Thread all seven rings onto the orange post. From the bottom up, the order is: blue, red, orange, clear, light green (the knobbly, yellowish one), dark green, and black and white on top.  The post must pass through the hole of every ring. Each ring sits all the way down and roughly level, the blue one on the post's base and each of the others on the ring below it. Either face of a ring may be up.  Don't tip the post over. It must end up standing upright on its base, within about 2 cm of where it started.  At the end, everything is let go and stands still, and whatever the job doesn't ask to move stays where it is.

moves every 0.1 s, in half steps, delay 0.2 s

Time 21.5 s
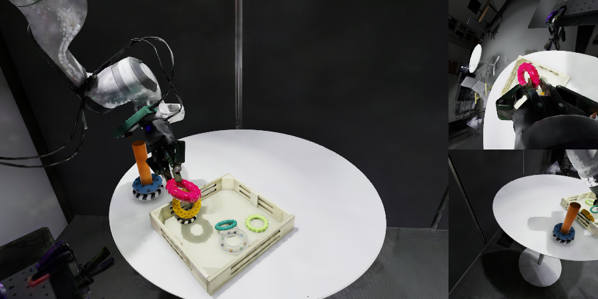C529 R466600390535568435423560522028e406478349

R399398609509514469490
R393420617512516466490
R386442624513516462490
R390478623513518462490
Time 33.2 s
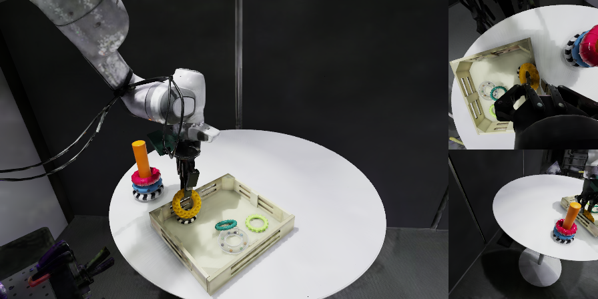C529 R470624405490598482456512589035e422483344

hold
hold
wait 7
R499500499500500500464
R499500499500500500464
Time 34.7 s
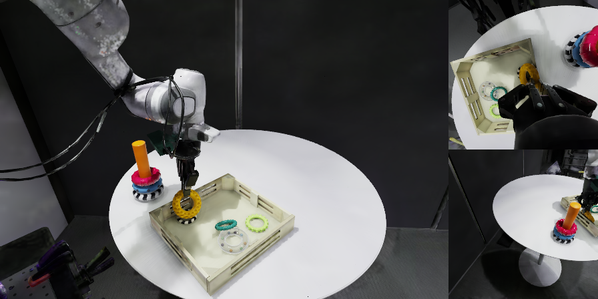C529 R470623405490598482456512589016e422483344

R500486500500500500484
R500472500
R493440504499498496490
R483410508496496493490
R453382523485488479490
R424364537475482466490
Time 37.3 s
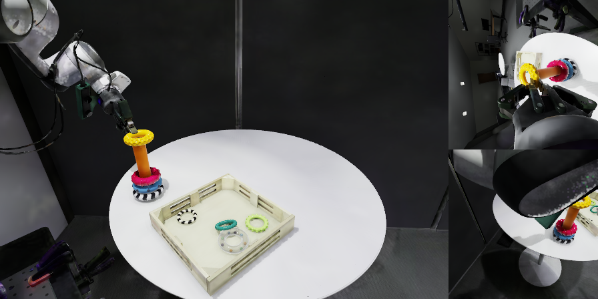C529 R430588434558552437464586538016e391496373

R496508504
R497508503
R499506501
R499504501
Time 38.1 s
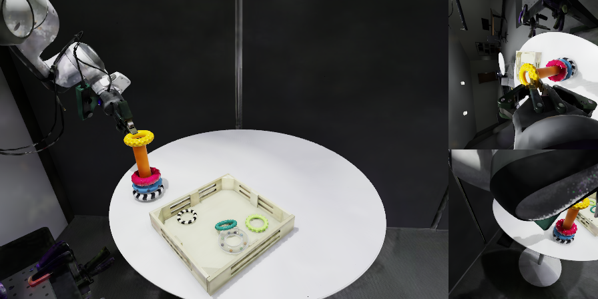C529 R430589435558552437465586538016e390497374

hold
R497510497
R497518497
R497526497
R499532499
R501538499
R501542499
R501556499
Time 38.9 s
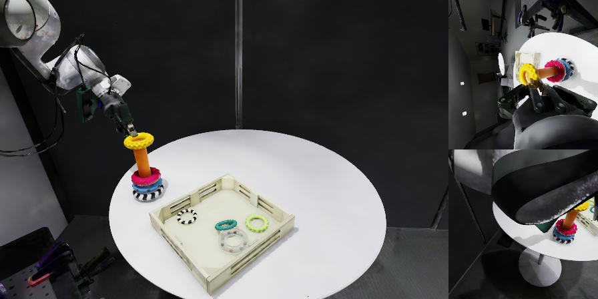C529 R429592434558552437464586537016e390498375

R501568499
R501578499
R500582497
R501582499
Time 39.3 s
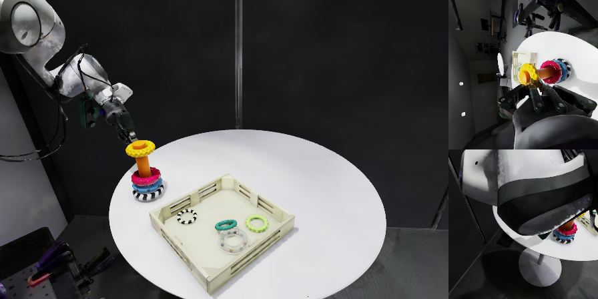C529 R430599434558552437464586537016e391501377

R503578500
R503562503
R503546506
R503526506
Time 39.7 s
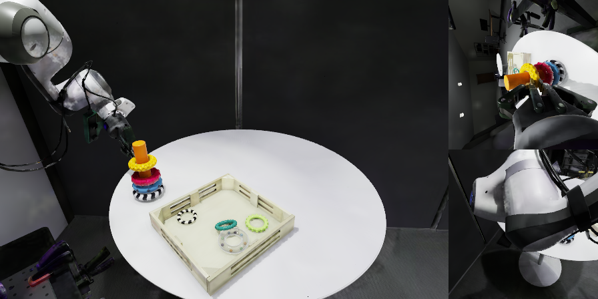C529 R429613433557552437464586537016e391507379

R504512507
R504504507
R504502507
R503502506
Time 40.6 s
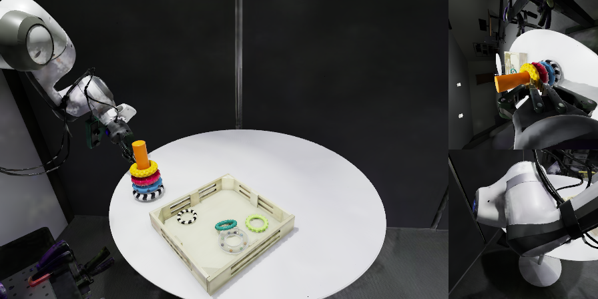C529 R429616433557552437464585538016e391510381

hold
hold
hold
hold
hold
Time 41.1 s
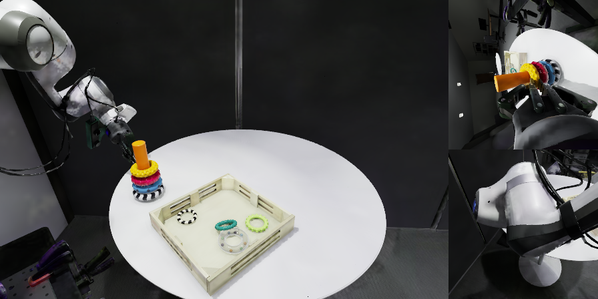C529 R430616434558552437464585538016e391510381

hold
R500500497500500500514
R499500499500500500508
R499500499500500500508
hold
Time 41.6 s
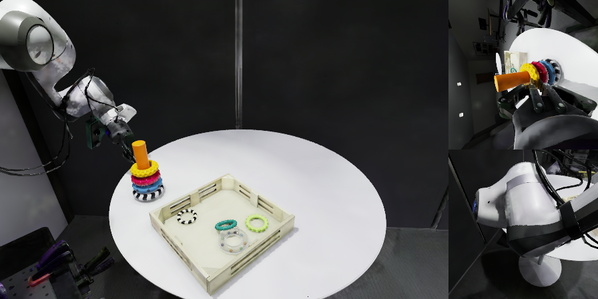C529 R430616434558552437464585538020e391510381

R493492507
R484484515
R485472531
R488462542497500503500
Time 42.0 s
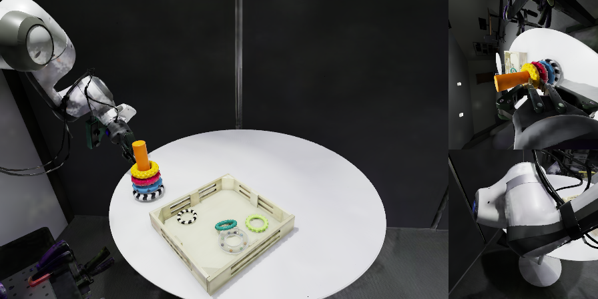C529 R429616434558552438464585538024e391510381

R530460537494500506500
R573466532490498510500
R627472519486496517500
R661478509481494524500
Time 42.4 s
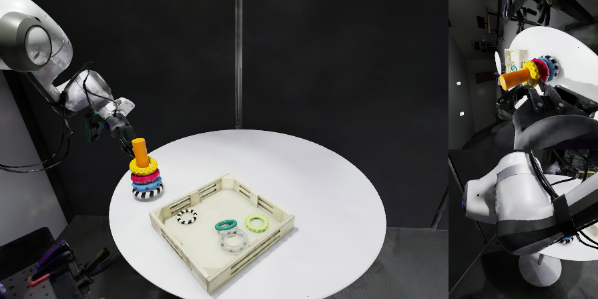C529 R430611439559553439464585539024e391510381

R678486486475488538500
R680492471472482549500
R664500439466472566540
R646504415462464579540
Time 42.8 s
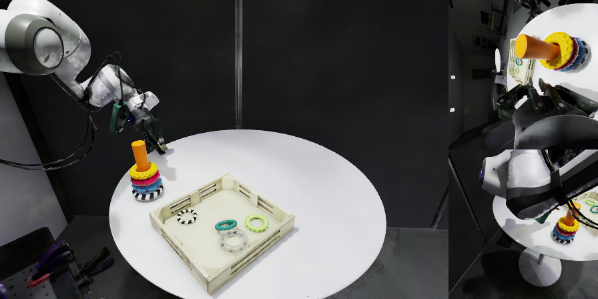C529 R456607439555554436451583528024e400512379

R622510385460458586540
R600516362460456588540
R578530350467458584540
R564540344472460580534
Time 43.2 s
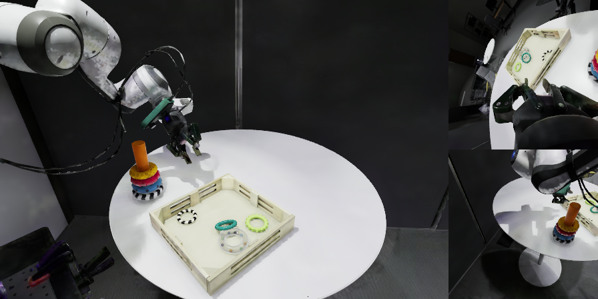C529 R481610424544560433420560501053e413509373

R552554344478464572525
R547564347482466565517
R541570355486470555508
R541570364489472546500
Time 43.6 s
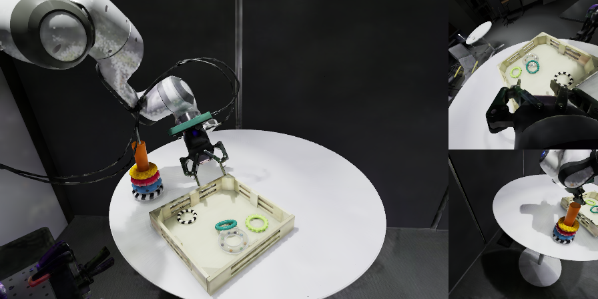C529 R493618404534564431407531482083e423505365

R533558385492476538500
R527548404494480531500
R518530435497486523500
R511520459498488516500
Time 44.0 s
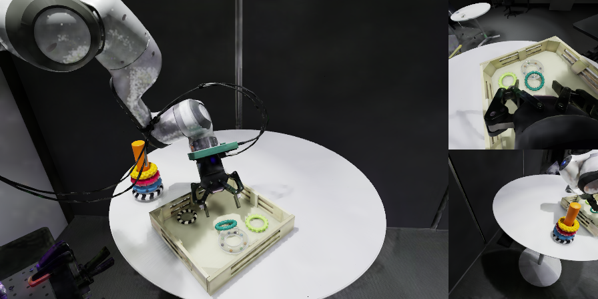C529 R501631382527567431405506469087e431504357

R503508480498492510500
R499502493500494506500
R497500500501494504500
R499498501501494504500
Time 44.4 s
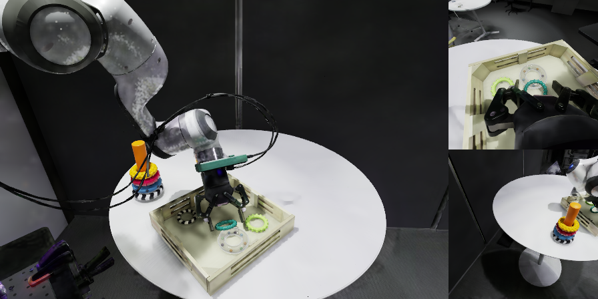C529 R503634377526567431406501466087e433504355

R500498500501496504500
R499496499
R499496499
R499496499
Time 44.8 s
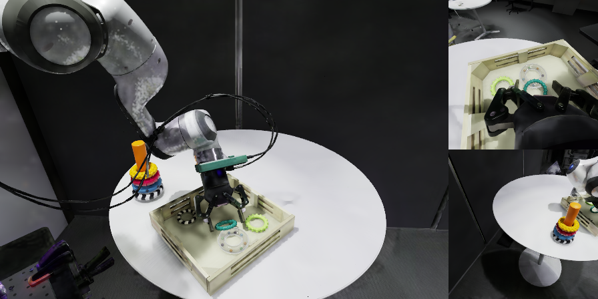C529 R503634377526567431406501465087e434504355

R500494497
R500494497
R499494499
R497496500
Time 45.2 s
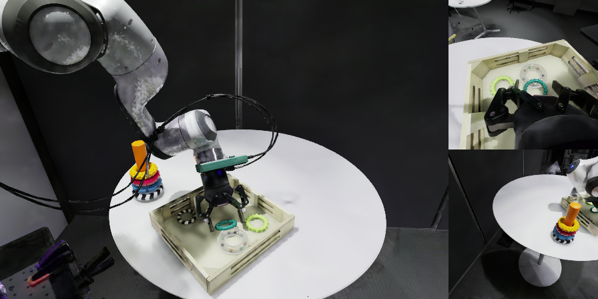C529 R503634377526568431407500464087e434504355

R496498501
R496500501
hold
hold
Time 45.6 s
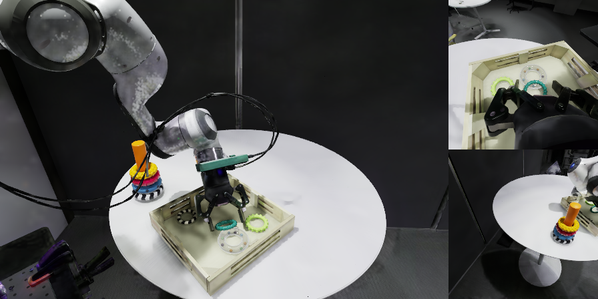C529 R503633377526568432407500464087e433503354

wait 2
R504508493
R507516487
R513524479
R519530473
R523530466
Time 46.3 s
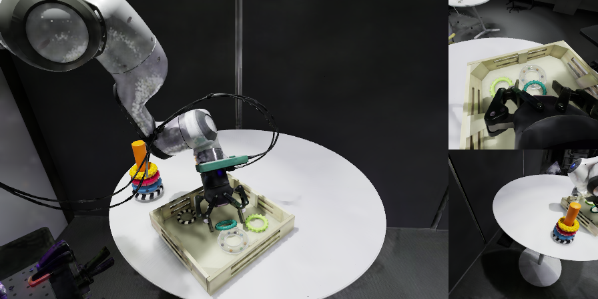C529 R503634376525569432406499465087e434503354

R526530464
R525524465
R522520468
R516514479
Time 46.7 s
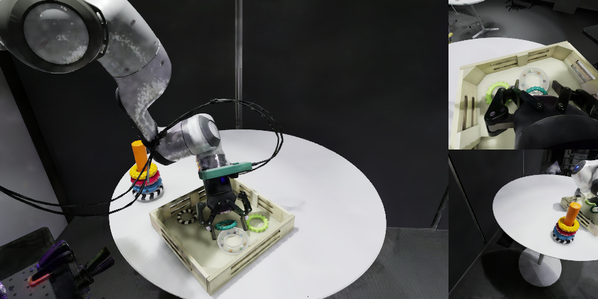C529 R505637371525569432406499465087e435503352

R512512489
R509508497
R508508500
R508506500
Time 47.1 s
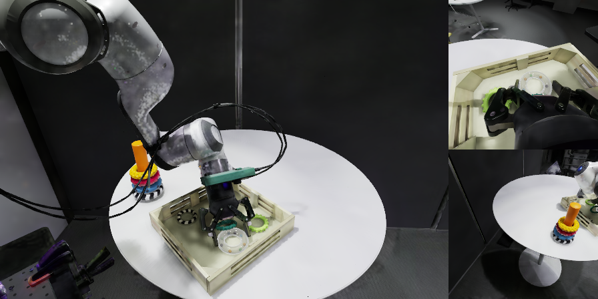C529 R506638368524569432406499465087e436503351

R508506500
R508506500
R506506500
R504506501
R504504504
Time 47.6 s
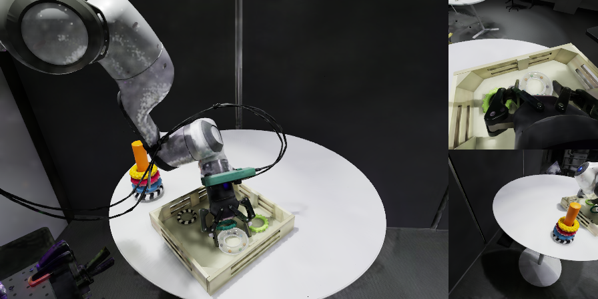C529 R506638368525569432407499465087e436504351

R504502504
R506500503
R506500503
R504500501
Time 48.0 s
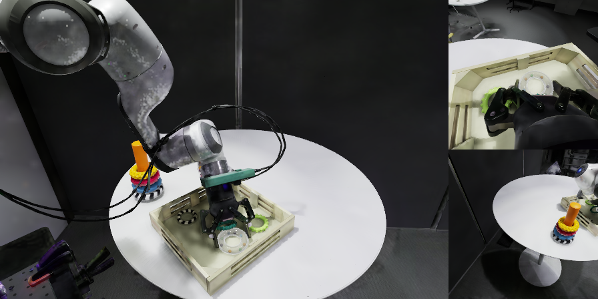C529 R506639368526568432407499464087e436504352

hold
hold
hold
hold
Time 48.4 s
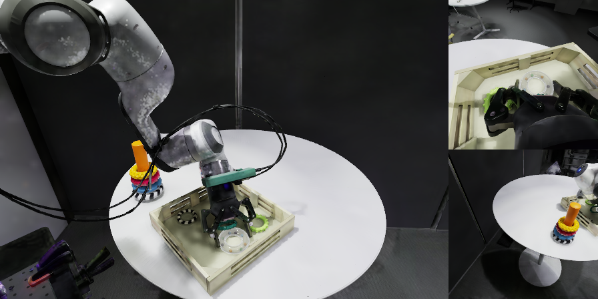C529 R507639368526568432407500464087e436504352

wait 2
R499498499499500501460
R499500499499500501460
R499500499499500501460
R499500499499500501460
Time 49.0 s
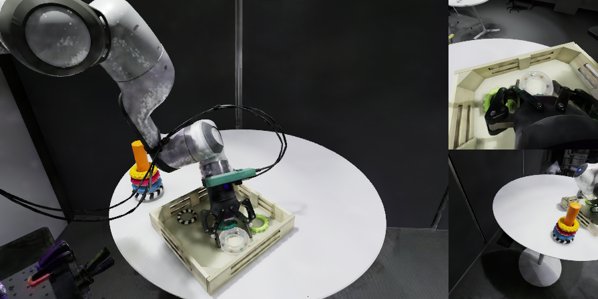C529 R507639368526568432407500464084e436505352

R499500499499500501460
hold
R493498490
R488498484
R482498476
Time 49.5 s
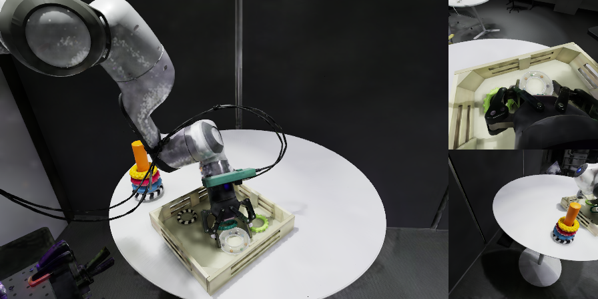C529 R507639368526568432407500464084e436505352

R477496467
R472490460
R470484457
R475472466
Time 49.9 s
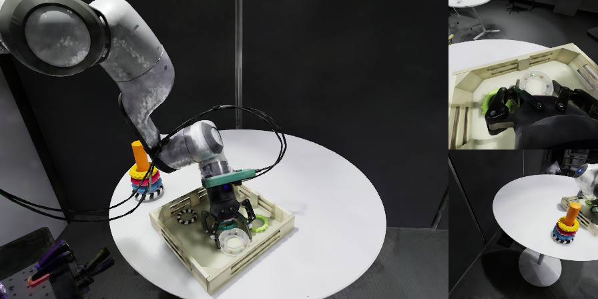C529 R506639366526567431407499464084e436504352

R481458477
R482430493506498497490
R479408504506498497490
R447396532
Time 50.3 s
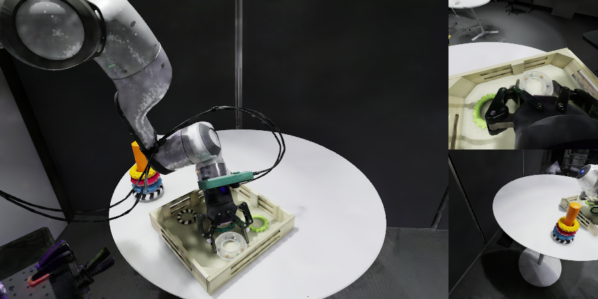C529 R505636363525567430406498465084e434501351

R414392555
R380392580503496503490
R364392592501494504490
R360390594501492504490
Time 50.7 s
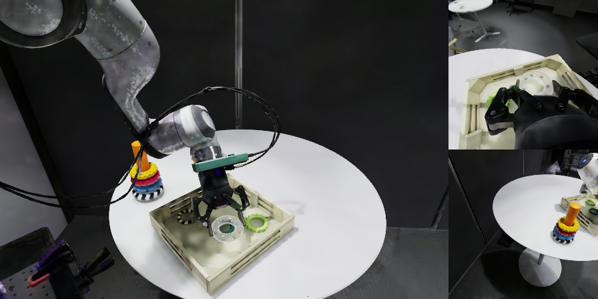C529 R499624371527567431407501464084e428493350

R364388587501490501490
R371384580501488501490
R378380573501488501490
R380382574501484501490
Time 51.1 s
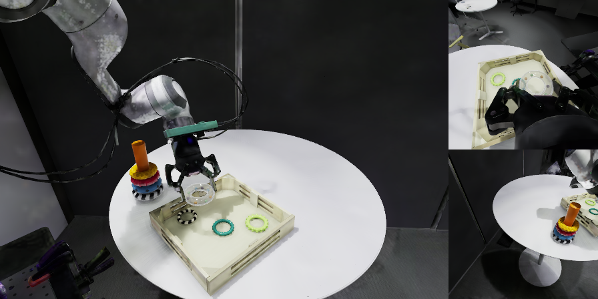C529 R482611387530567432409500459084e419487352

R381384576500482503490
R377400585500476503490
R374416594499474504490
R377440600496472504490
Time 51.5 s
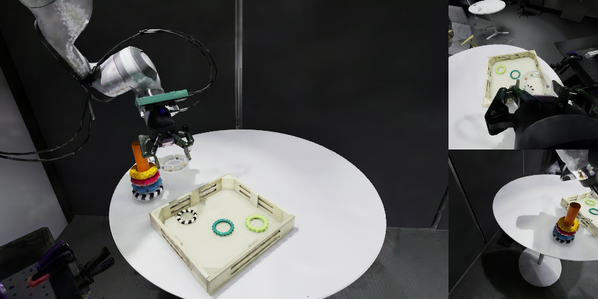C529 R465595401537567435413501451084e408481352

R381460601494474503490
R399480589494478503490
R418494579493480504490
R448516558496486504490
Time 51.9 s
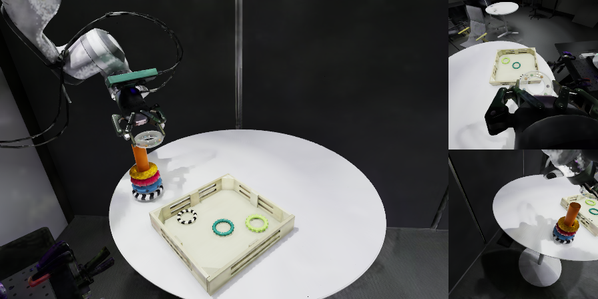C529 R446585416547565441421502439084e400479354

R471530542496490504490
R493534524497494503490
R501532513
R504520510
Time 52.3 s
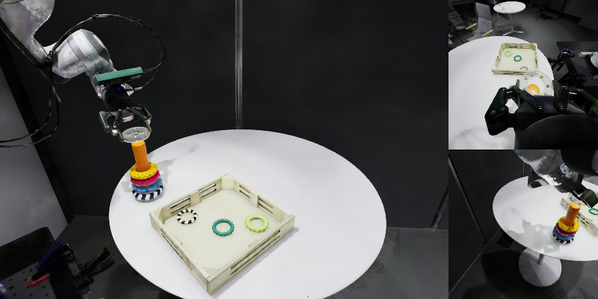C529 R436587424551565443425500433084e397483360

R504508510
R503500509
R503496509
R503494509
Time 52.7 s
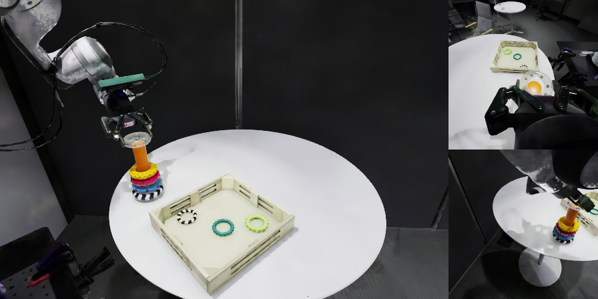C529 R436591425550564442426498433084e398485362

R501496507
R501498504
hold
hold
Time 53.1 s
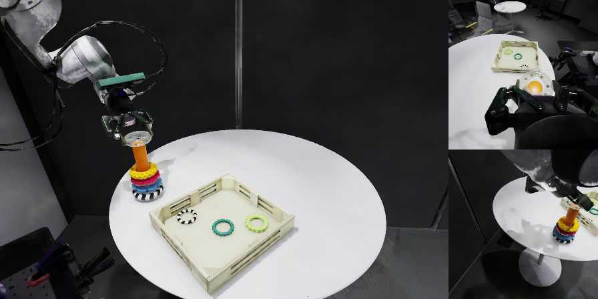C529 R436591426551565443426499433084e398485362

hold
R497508503
R497516503
R497526503
R500534500
R501542499
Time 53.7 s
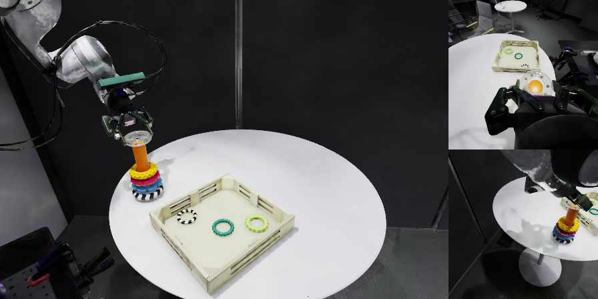C529 R436591426551565444426499432084e398485362

R503548497
R503562494
R503574494
R503584492
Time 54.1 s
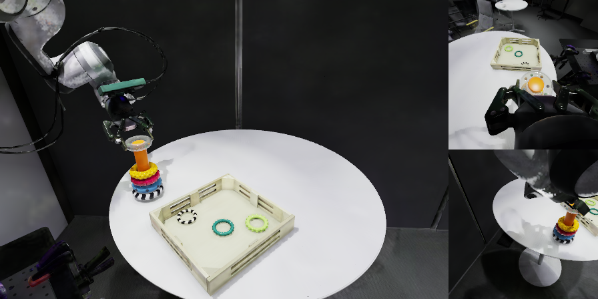C529 R436597427551565444427498432084e399488364

R503588492
R503572492
R502556493
R501532496
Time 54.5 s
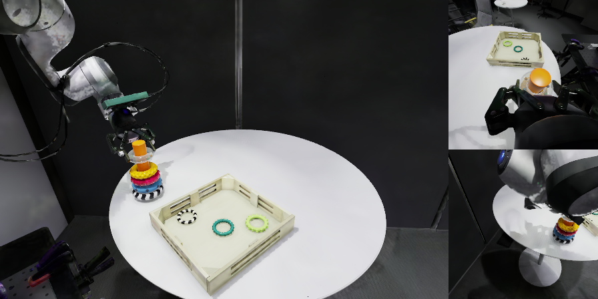C529 R436609426551565444427498432084e401492368

R501514499
R503504500
hold
hold
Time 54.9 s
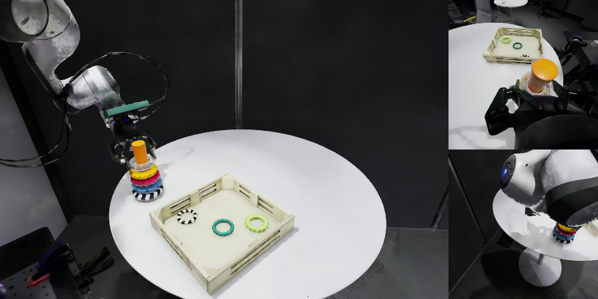C529 R436613425551565443427498432084e402494369

hold
hold
hold
hold
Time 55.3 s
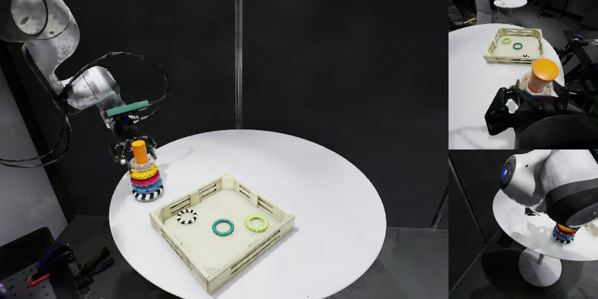C529 R436613426551565444426499432084e401494369

R499500499499502501514
hold
hold
hold
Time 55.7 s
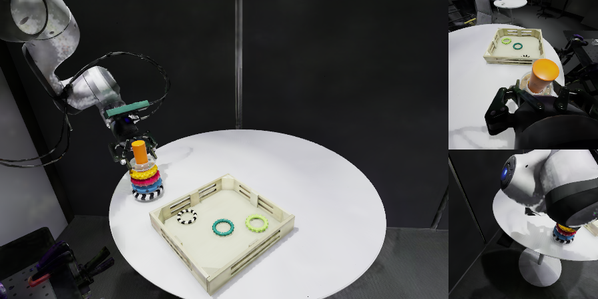C529 R437613426551565444426499432085e401494369

R496488499
R494474500
R490444504
R486416505
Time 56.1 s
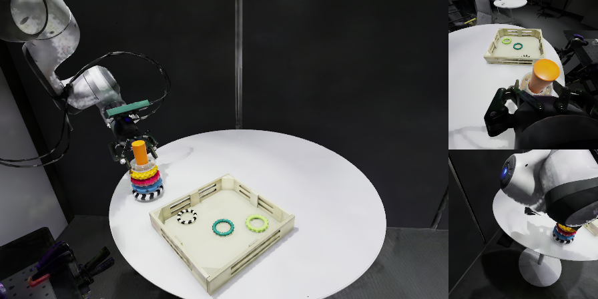C529 R437612426551565444426500432087e401494369

R482392504
R480382502
R494400491497494508500
R509422480498488516500
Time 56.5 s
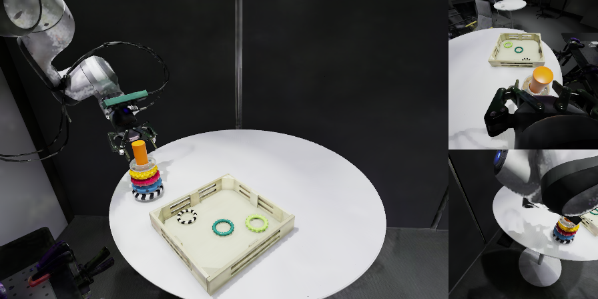C529 R436601429551565444425501433087e399491367

R546466453498478527500
R575502428501468538500
R609534406505458545500
R628546391509450550500
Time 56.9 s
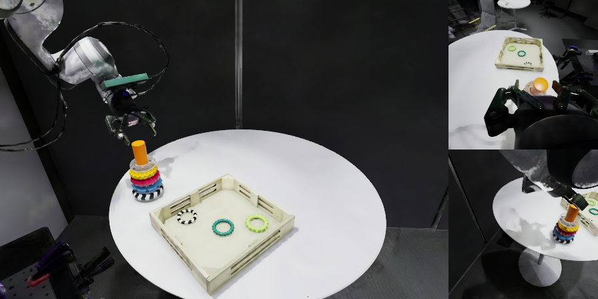C529 R439593429551568447430497429087e399485362

R636552388510442548500
R638552389511438543500
R633556399512436536500
R627562410512436533500
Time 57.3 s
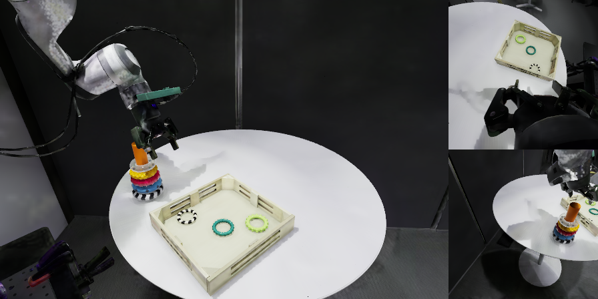C529 R461602418542582462450486415087e406478349

R626566420512438527500
R627568427512440524500
R630574433512444521500
R633580439512446521500
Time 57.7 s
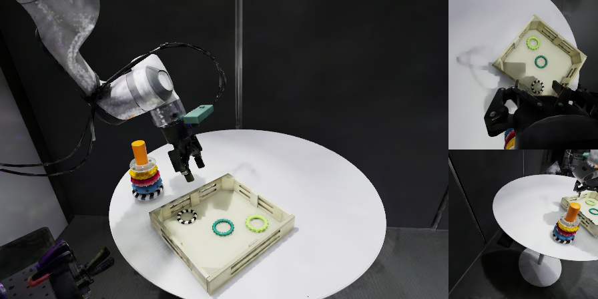C529 R487612403536592482482488402087e416477338

R630580447514450517500
R630578456514452514500
R612568469512460513500
R595560480513466510500
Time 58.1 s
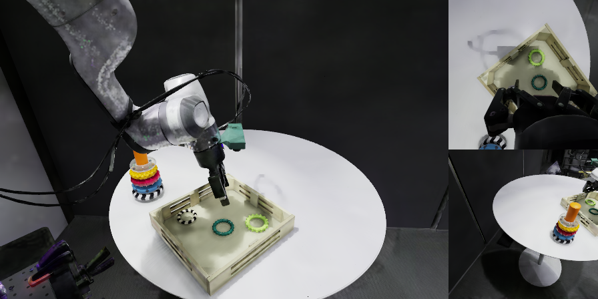C529 R507622391530595495507493400087e429483332

R565544498511474509500
R542530509510480507500
R519516517508486506500
R505508520507490504500
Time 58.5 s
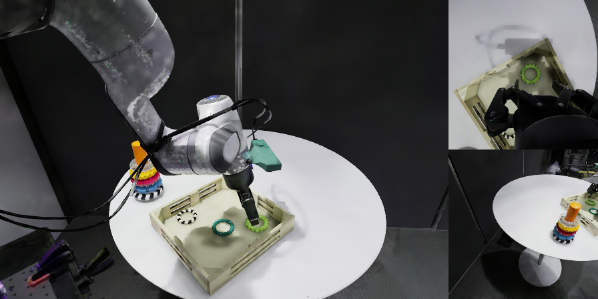C529 R520629386527596502518496402087e439490327

R497502520506494503500
R494502517504496504500
R493502513504496504500
R494502511503496503500
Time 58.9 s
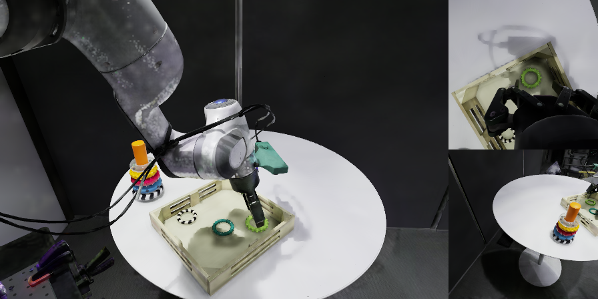C529 R522630386527596504522498402087e442492326

R496502507
R497502503
hold
hold
